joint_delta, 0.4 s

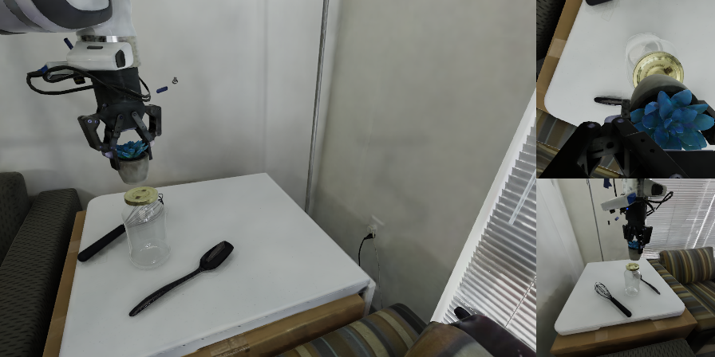R joints 13 25 0 -104 -3 130 111, 632 141 255, 1 -3 -100, 99 -11 1, 61. Camera 329 -352 486, 77 46 -44, 54 -84 5

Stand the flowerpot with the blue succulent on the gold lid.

R517556485547493490521460
